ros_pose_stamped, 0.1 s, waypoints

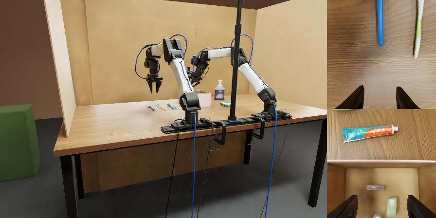R 478 10 149, 13 51 -85, 99 -14 7, 54. L 416 303 132, -1 0 -100, -5 -100 1, 33. Camera -877 726 337, 91 -34 -23, -35 -94 0
right_pose: {position: {x: 0.4783, y: 0.0103, z: 0.1491}, orientation: {x: -0.719, y: -0.639, z: -0.227, w: 0.150}}
right_gripper: {position: 0.0540}
left_pose: {position: {x: 0.4165, y: 0.3033, z: 0.1325}, orientation: {x: 1.000, y: -0.026, z: -0.006, w: 0.003}}
left_gripper: {position: 0.0334}

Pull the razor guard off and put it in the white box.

right_pose: {position: {x: 0.4785, y: 0.0095, z: 0.1439}, orientation: {x: -0.721, y: -0.641, z: -0.216, w: 0.153}}
left_pose: {position: {x: 0.4164, y: 0.3033, z: 0.1325}, orientation: {x: 1.000, y: -0.026, z: -0.010, w: 0.006}}
left_gripper: {position: 0.0339}
